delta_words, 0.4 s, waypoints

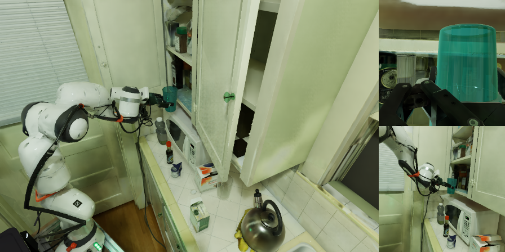R -110 610 1079, 83 36 42, -46 1 89, 74. Camera 1006, 0 59 81, 100 -1 0

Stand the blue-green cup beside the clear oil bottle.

R left 74 down 145 near 23 tipaway 1 cw 2 tipright 1 close 39
